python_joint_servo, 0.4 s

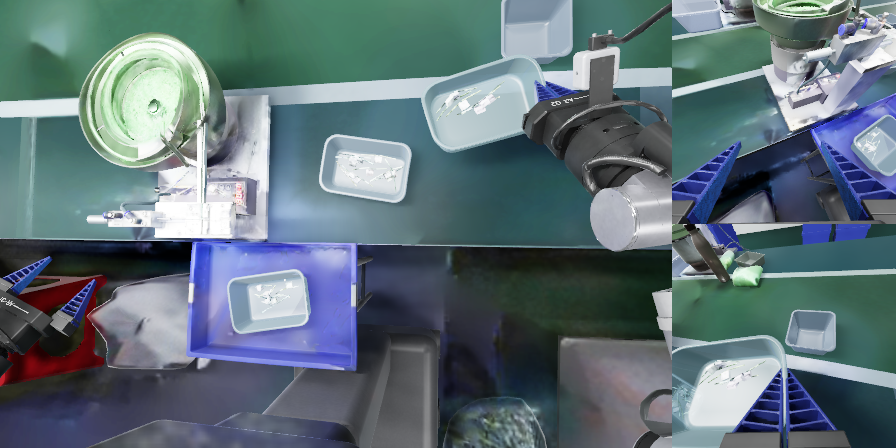R joints -25 -72 21 -87 -87 33 -97, 541 -375 179, 76 28 -59, 24 -96 -15, 5. L joints 53 42 44 -124 109 49 146, 235 419 199, 75 -30 -59, -36 -93 2, 103. Camera 304 -203 853, 4 20 -98, 2 -98 -20
right.servo_j([-0.440, -1.249, 0.366, -1.514, -1.522, 0.570, -1.701])
right.gripper.move(0.005)
left.servo_j([0.920, 0.732, 0.774, -2.167, 1.898, 0.863, 2.540])
left.gripper.move(0.103)

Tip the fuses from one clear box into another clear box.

right.servo_j([-0.555, -1.221, 0.389, -1.469, -1.526, 0.640, -1.710])
right.gripper.move(0.000)
